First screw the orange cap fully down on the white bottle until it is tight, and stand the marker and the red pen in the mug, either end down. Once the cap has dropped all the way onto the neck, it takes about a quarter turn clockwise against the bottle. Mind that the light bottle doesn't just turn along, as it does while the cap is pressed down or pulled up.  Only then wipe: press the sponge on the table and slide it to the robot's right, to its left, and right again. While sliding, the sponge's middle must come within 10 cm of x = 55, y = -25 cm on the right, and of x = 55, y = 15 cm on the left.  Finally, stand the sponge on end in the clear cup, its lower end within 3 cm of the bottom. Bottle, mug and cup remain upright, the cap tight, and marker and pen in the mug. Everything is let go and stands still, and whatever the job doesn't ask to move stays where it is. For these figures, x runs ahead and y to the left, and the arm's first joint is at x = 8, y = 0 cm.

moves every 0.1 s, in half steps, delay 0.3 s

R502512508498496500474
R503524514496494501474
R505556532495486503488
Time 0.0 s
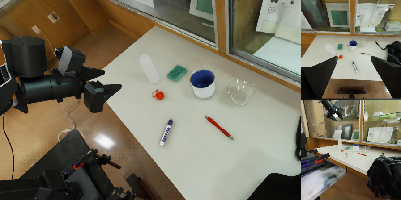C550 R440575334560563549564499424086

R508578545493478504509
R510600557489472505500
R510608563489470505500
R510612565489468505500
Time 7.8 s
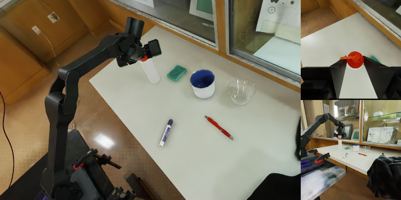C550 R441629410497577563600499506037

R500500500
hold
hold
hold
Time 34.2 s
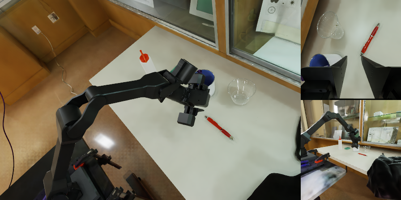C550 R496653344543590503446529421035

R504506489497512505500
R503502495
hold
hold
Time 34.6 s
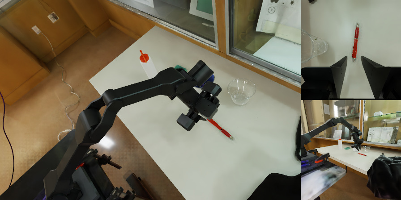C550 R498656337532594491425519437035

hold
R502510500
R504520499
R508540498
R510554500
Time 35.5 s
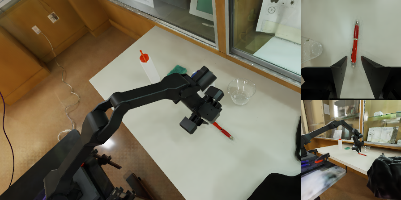C550 R499666337532594490425519437035

R500502500500498500491
R500502500
R500502502500500500495
R500502500500502500495
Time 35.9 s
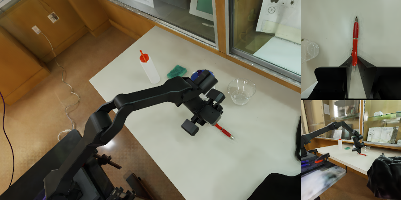C550 R500667337532594491425519436011

hold
hold
hold
hold
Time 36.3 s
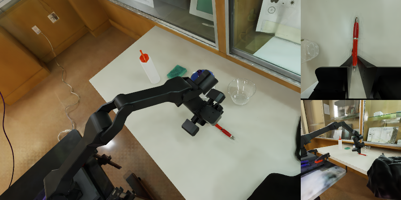C550 R500667337532594491425520437009

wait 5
R497466505509506496500
R492432512517512494500
R487420523538530488500
R485422536558542483500
R478430542570550485500
R477428546577548489500
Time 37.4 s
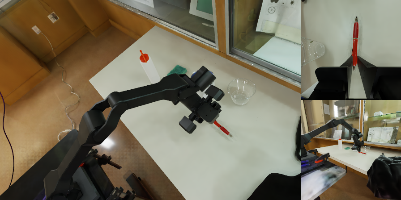C550 R499657339536593498421529447009

R475426546581544495500
R475426546584542498500
R475426546583536504500
R475422546583530506500
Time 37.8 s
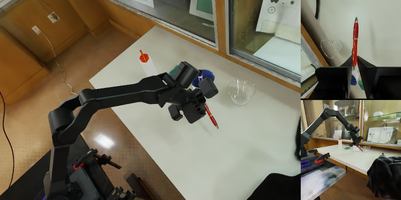C550 R494641349550580533414551506009

R478424550582522511500
R483424553581516515500
R507438560565508517500
R529448567552504513500
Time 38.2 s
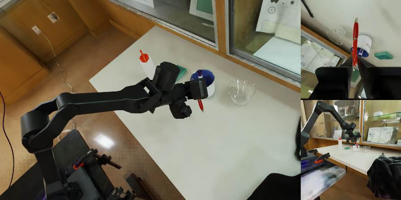C550 R490627358557557560418530549009

R551464565530500506500
R560480559515500503500
R547490539
R530496524
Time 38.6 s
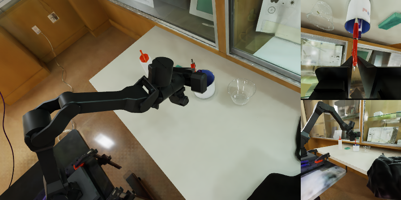C550 R496618370556540572419507559009

R513498512
R505496503
hold
hold
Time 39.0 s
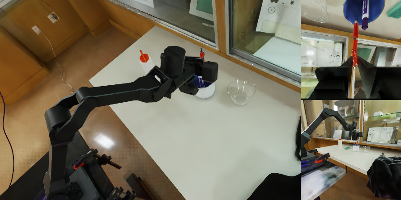C550 R503618375556540573419507558009

hold
R500506500
R500514500
R500536500
R500556502
R502568500
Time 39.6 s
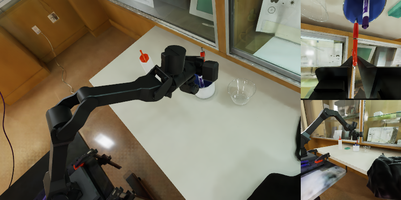C550 R503619375556539573419507558009

R502576500
R502572500
R502564500
R502544500
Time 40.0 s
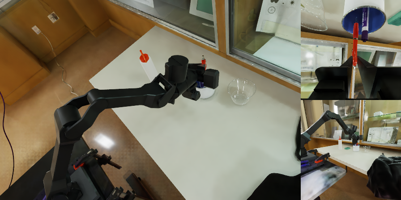C550 R503633375556540573419507558009

R502528500
R502512498498500500521
R500502498500500500521
R500500500500500500512
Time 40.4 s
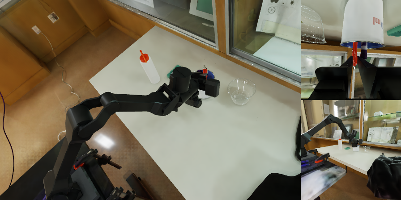C550 R503641375556540573419506558012

hold
hold
hold
hold
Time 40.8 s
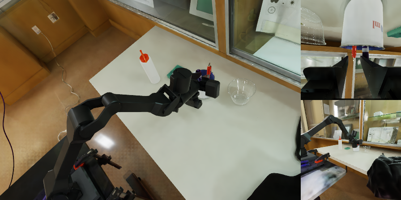C550 R503641375556540573419506558029

hold
hold
hold
hold
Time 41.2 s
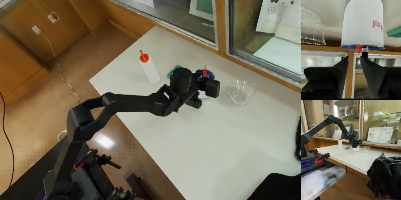C550 R503641375556540573419506558029

hold
R492492490
R483484479
R462476476489494494500
R445472481477490489500
R439496521458478474488
R441520560444468467488
R443538586432460460500
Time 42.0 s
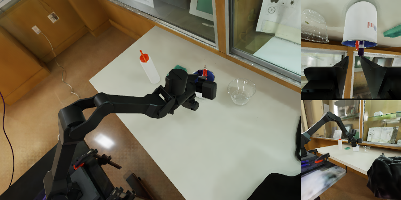C550 R495636372554544572417517552024

R443544596427456459500
R446546600427450457500
R446546598427444457500
R450542589432446462500
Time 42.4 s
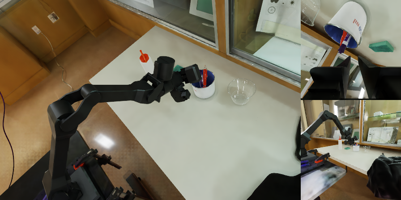C550 R483643389547562562417555508018

R453536584439448464500
R468528558458462474500
R481518535472476484500
R495508513488490492500
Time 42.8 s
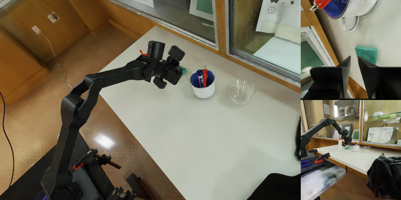C550 R474651406543575551438565457018

R499502504495498497500
hold
hold
hold
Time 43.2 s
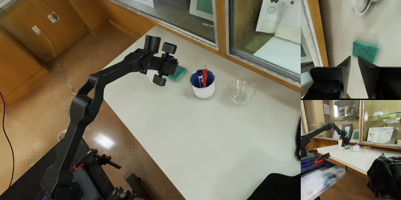C550 R471653410543577546448563442018

hold
R502510500
R500518502
R500538502
R500552502
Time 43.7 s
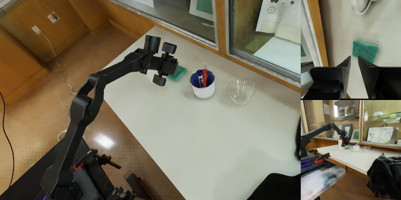C550 R471654410543578546448563442018

R502550498
R498538498
R495518485
R491508469
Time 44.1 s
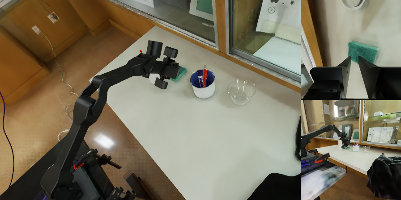C550 R471663410543578546448563442018

R482506438500504500500
R475508415
R473510404500506500500
R472508402498508500500
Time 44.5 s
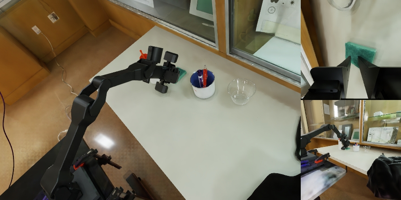C550 R469664404544577546447564443017

R472508402498508500500
R472508402498508500500
R473508406498508500500
R475508411498508502500
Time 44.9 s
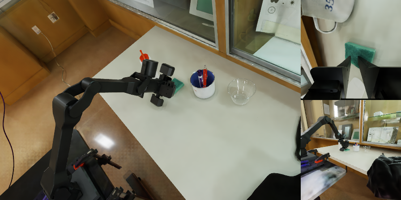C550 R464664385546577544445564446017

R482504438498506502500
R488500462
R492474483500500500540
R496454493498498498540
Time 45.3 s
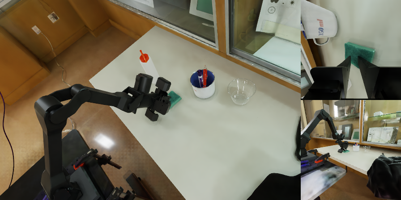C550 R459664368548577541442563449017

R497464495486484493540
R496482493477470487533
R490494492461448480519
R488494490451434474505
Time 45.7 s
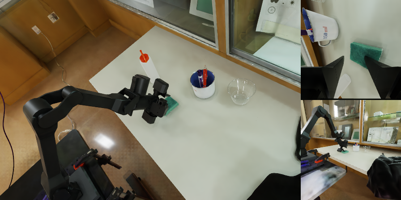C550 R458658366547578540447562441073

R487494488447424473500
R487494488447420473500
R489496486449418474500
R487494488452418476500
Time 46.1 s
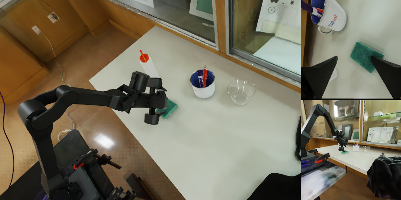C550 R456657365543583536485546412086

R489494488456422477500
R489496488459426480500
R492498492470448486500
R495496495482466492500
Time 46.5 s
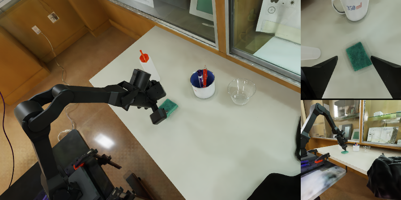C550 R452657362536588532544514411086

R500498498493486497500
hold
hold
hold
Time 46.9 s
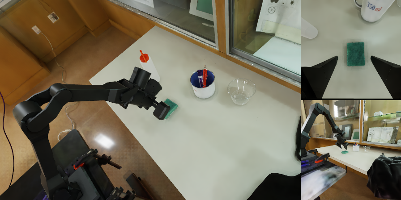C550 R451656361533590529568499426086

hold
R492508483
R485516468
R490536473
R500544492
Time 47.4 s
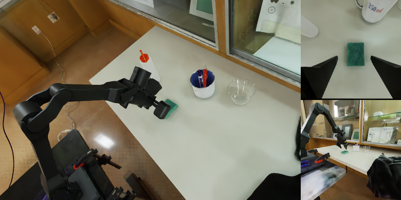C550 R450657359533590529567500426086

R503540503
R505534503
R502516502500500500460
R502506500500500500460
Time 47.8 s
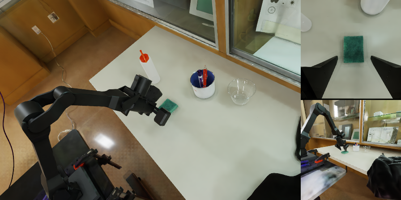C550 R450664357533590529567500426086

R500500500500500500469
R500500498500500500491
R500502498500500500495
R500500498500500500495
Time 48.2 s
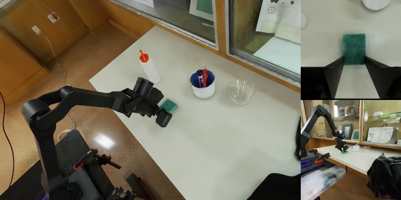C550 R450666357533590529567500426046

R500500500500500500495
R498502500500500500505
hold
hold
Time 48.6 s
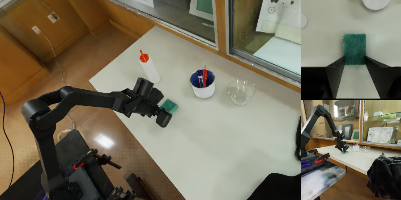C550 R450666357533590530567500426046

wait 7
R502506498
R500512500
R515512484500504500500
R528510469498510500500
R554506439498520500500
R574504416498528500500
R588504397498532500500
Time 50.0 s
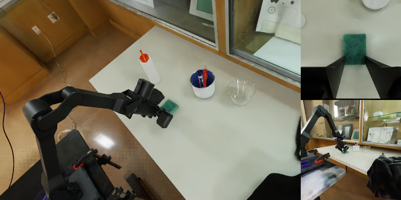C550 R454667354535589529564500423046

R592504394500534500500
R592504394500534502500
R590502394500532502500
R580502407498528500500
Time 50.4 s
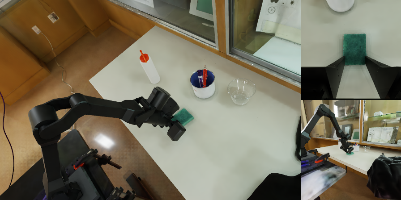C550 R471667335541589521546500411046

R568504420498524500500
R529504465498510500500
R494506499
R448508552498484502500
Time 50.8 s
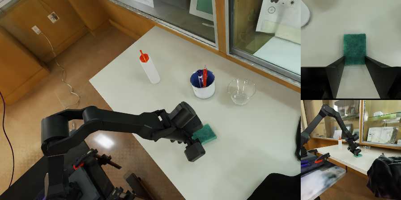C550 R485667320543589514530500405046

R420506585500474502500
R401506608500466502500
R396506613500464502500
R394506613500462502500
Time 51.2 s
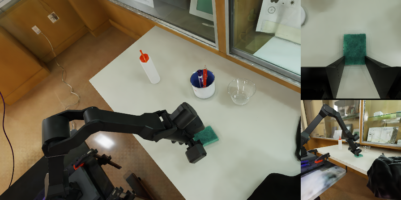C550 R477667329542589517539499408046

R394506613498462502500
R393506611498462502500
R393506609498462502500
R418504585500472500500
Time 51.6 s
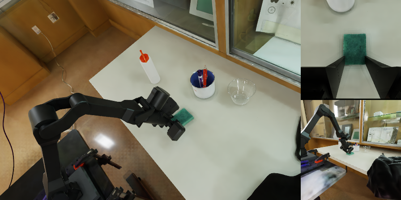C550 R457667352536589527562499421046

R439506560498480502500
R491506504498498502500
R529506463498510500500
R568506420498526500500
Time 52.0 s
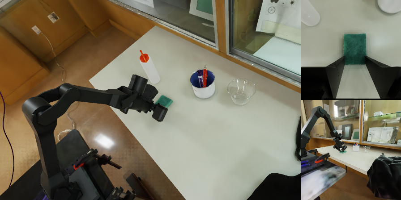C550 R443667367531589533575499433046

R592506394498534500500
R601506380498538502500
R601504380498538500500
R601504382500538500500
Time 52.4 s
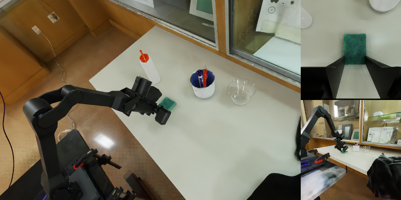C550 R454667355535589529565500424046

R601504382500538500500
R593504390498534502500
R588500399498530502500
R560502428500520502500
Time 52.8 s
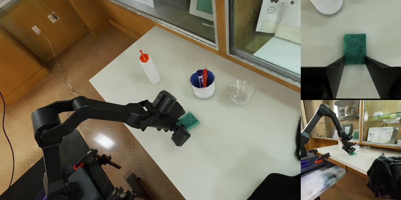C550 R477667329542589518540500408046

R539504453500514500500
R514504481
R505502495
R498504498
